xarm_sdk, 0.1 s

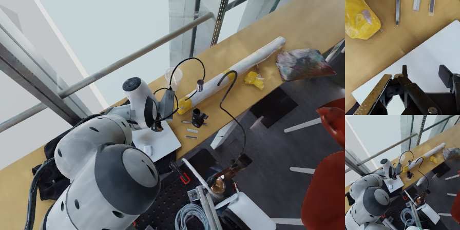R 560 -184 82, -17 -20 -97, -79 61 1, 57. Camera 231 -21 967, 34 -24 -91, -57 -82 0
arm.set_servo_cartesian([559.8, -183.9, 81.6, 179.4, -15.0, -127.5])
arm.set_gripper_position(555)

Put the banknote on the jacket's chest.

arm.set_servo_cartesian([600.4, -153.9, 83.8, 178.8, -11.4, -123.9])
arm.set_gripper_position(627)
